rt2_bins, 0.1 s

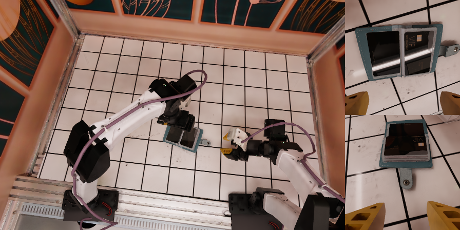R 208 -189 69, 22 78 -59, 96 -29 -3, 39. L 267 -10 111, -7 -22 -97, -31 -92 23, 68. Camera 17 12 868, 36 0 -93, 2 -100 1

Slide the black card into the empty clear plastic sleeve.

1 128 128 128 128 128 128 153 128 128 128 128 128 128 79
